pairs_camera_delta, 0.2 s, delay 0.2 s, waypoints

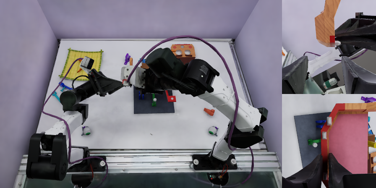R 18 -35 710, -60 1 80, 6 -100 5, 7. L -81 -42 741, 88 -46 -9, -12 -3 -99, 45. Camera 954, 1 -49 -87

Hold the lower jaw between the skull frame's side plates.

R: position x=-1 y=+1 z=+2 rotation rx=-0.4 ry=+0.4 rz=+0.3 grip=-7 | L: position x=+3 y=+1 z=+1 rotation rx=-1.9 ry=+0.7 rz=+0.6
